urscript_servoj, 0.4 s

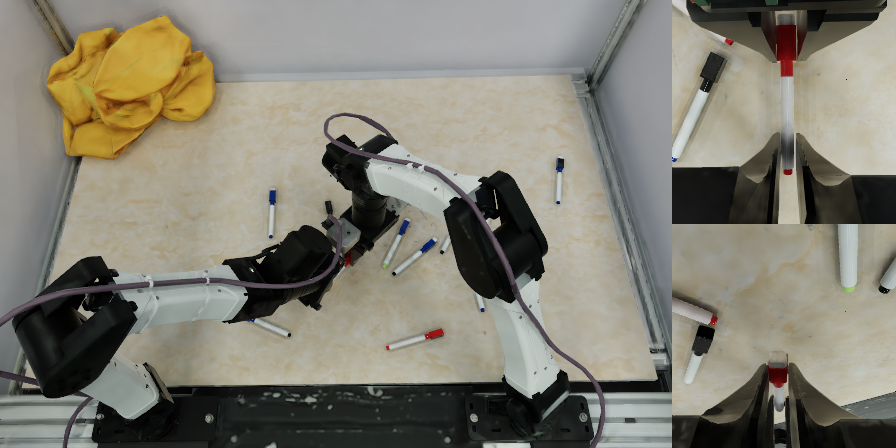R joints 39 122 94 -63 -2 81, 284 -25 50, -6 3 -100, -68 -73 2, 13. L joints -54 89 41 1 -9 -7, 230 24 53, 51 -46 -73, -68 -74 0, 8. Camera -162 -22 975, 48 3 -87, 0 -100 -3
servoj([0.6752, 2.1316, 1.6426, -1.1015, -0.0424, 1.4124]) # right
rq_move(216) # right
servoj([-0.9417, 1.5456, 0.7080, 0.0231, -0.1493, -0.1264]) # left
rq_move(231) # left

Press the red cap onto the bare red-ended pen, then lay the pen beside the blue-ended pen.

servoj([0.6614, 2.1323, 1.6418, -1.1016, -0.0547, 1.4067]) # right
rq_move(153) # right
servoj([-0.9427, 1.5452, 0.7119, 0.0145, -0.1389, -0.1256]) # left
rq_move(255) # left
